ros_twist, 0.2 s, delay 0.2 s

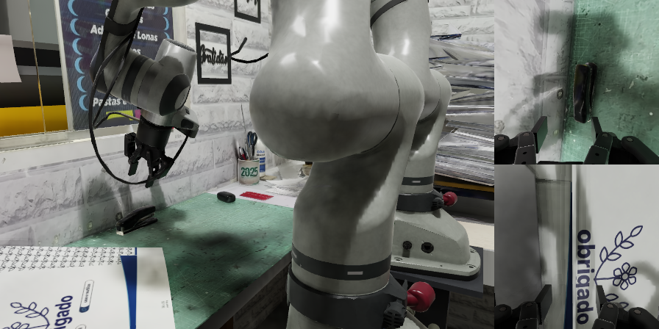R 273 -724 235, -45 -31 -84, -69 -47 55, 52. L 587 -34 149, 46 -7 -89, -89 -8 -45, 54. Camera -121 631 372, 50 -84 -20, -86 -51 0

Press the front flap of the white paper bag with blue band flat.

right_twist: {linear: {x: 0.044, y: 0.031, z: -0.076}, angular: {x: 0.25, y: -0.37, z: 0.03}}
right_gripper: {position: 0.052}
left_twist: {linear: {x: -0.002, y: -0.069, z: 0.121}, angular: {x: -0.30, y: 0.16, z: 0.61}}
left_gripper: {position: 0.062}
